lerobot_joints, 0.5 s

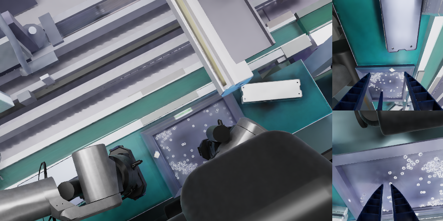R joints 16 -9 36 -130 10 98 126, 165 -120 26, 9 -1 -100, 15 99 0, 14. L joints -72 61 -97 -134 -125 -55 83, 201 101 95, 0 -21 -98, 100 0 0, 68. Camera 146 45 1145, 14 -8 -99, -47 -88 0
{"right_j1.pos": 15.6, "right_j2.pos": -8.9, "right_j3.pos": 35.7, "right_j4.pos": -129.8, "right_j5.pos": 10.5, "right_j6.pos": 98.3, "right_j7.pos": 126.1, "right_grip.pos": 14, "left_j1.pos": -72.2, "left_j2.pos": 60.9, "left_j3.pos": -97.1, "left_j4.pos": -133.9, "left_j5.pos": -124.9, "left_j6.pos": -55.0, "left_j7.pos": 82.6, "left_grip.pos": 67}

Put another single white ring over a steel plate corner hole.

{"right_j1.pos": 14.3, "right_j2.pos": -9.2, "right_j3.pos": 37.4, "right_j4.pos": -127.6, "right_j5.pos": 10.5, "right_j6.pos": 97.6, "right_j7.pos": 129.7, "right_grip.pos": 14, "left_j1.pos": -72.2, "left_j2.pos": 60.9, "left_j3.pos": -97.1, "left_j4.pos": -133.9, "left_j5.pos": -124.9, "left_j6.pos": -55.0, "left_j7.pos": 82.6, "left_grip.pos": 67}
